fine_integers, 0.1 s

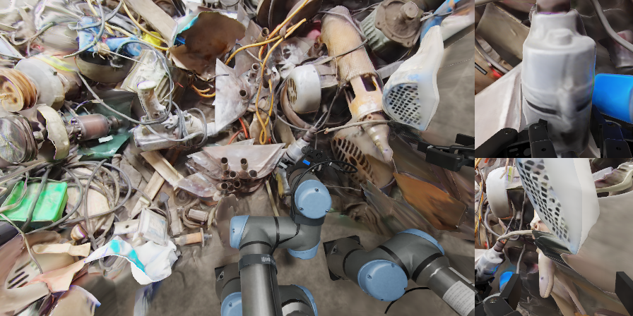R 374 -276 430, 44 -1 -90, -1 -100 0, 87. L 380 -52 107, 27 -22 -94, -64 -77 -1, 39. Camera 386 215 915, 7 -10 -99, -19 -98 9
37374,-27551,42994,30549,-80,7148,8737,38011,-5223,10744,28044,-10231,5129,3940

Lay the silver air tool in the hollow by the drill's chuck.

37374,-27551,42995,30549,-79,7148,8740,37533,-4849,11229,28383,-10357,4185,36
